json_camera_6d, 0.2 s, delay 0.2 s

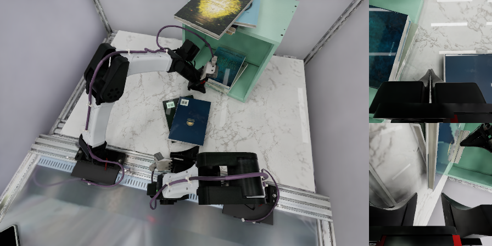R 41 117 692, 17 -63 75, 7 -76 -65, 49. L 93 -148 786, 77 42 48, -23 88 -41, 0. Camera 717, 0 -42 -91
{"right": {"position": [0.041, 0.117, 0.692], "rotation": [-0.982, -0.166, 0.088, 0.070, -0.757, -0.650], "gripper": 0.049}, "left": {"position": [0.093, -0.148, 0.786], "rotation": [0.599, -0.206, -0.774, -0.226, 0.884, -0.410], "gripper": 0.000}}

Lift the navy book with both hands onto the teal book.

{"right": {"position": [0.031, 0.114, 0.694], "rotation": [-0.983, -0.179, 0.051, 0.095, -0.719, -0.689], "gripper": 0.049}, "left": {"position": [0.093, -0.148, 0.787], "rotation": [0.599, -0.204, -0.774, -0.227, 0.884, -0.409], "gripper": 0.000}}
